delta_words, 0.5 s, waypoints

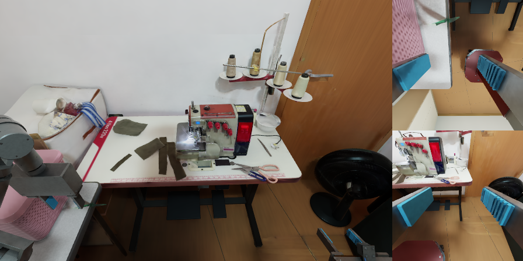R 385 553 210, 0 39 92, 100 1 -1, 74. L -396 532 293, 0 100 1, 100 0 2, 74. Base. Head 0 39. Camera 738, 0 64 77, 100 1 0

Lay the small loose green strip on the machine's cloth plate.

R right 0 B524497501
